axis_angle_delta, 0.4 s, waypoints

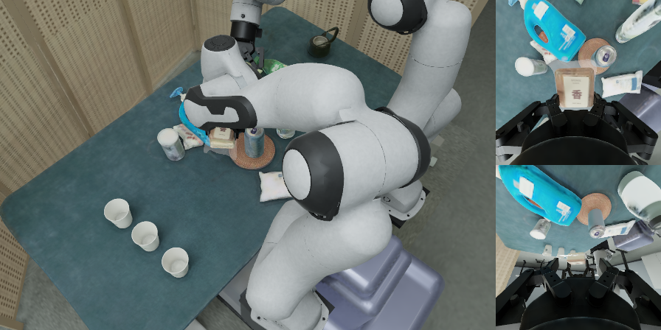R 480 -82 264, -40 62 -67, -85 -53 1, 85. L 389 68 213, 0 4 -100, -79 -61 -2, 66. Camera -111 491 1121, 35 -38 -86, -72 -70 1

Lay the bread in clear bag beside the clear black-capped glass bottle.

right position: 0.0 0.0 0.0; rotation: -0.91 0.31 -0.26 0.3
left position: 2.3 -3.6 0.0; rotation: -0.36 0.07 -0.93 5.9; gripper: 6.6
